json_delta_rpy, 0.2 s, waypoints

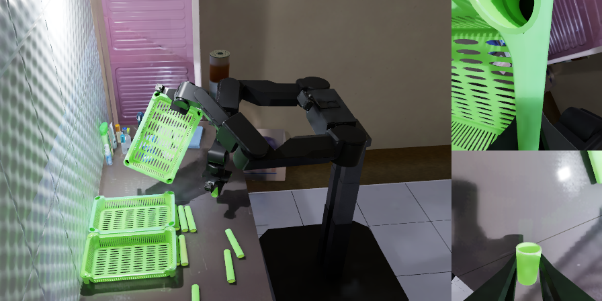R 564 92 42, 6 2 -100, 89 -46 5, 24. L 679 -64 352, 12 -74 -66, -46 -63 63, 13. Base. Camera 726 1524 1223, -11 -82 -56, -99 14 0

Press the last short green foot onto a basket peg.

{"right": {"position": {"x": 7.5, "y": -29.6, "z": 32.6}, "rotation": {"roll": 2.0, "pitch": -7.0, "yaw": 3.4}, "grip": 0.00}, "left": {"position": {"x": 0.2, "y": 0.1, "z": 0.0}, "rotation": {"roll": 0.1, "pitch": -0.1, "yaw": 0.1}, "grip": 0.00}, "base": {"forward": 0.0, "left": 0.0, "turn_left": 0.1}}
